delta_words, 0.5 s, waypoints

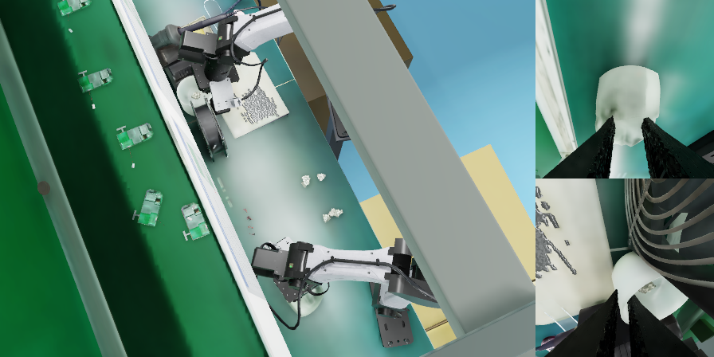R -165 1387 675, -28 96 -1, -90 -27 -35, 14. L 55 1407 189, 2 100 -4, 83 0 55, 35. Camera 1438, -1 95 30, 100 1 0

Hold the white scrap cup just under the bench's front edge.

R close 5 L left 6 down 7 away 5 tipaway 2 ccw 1 tipleft 1 close 13
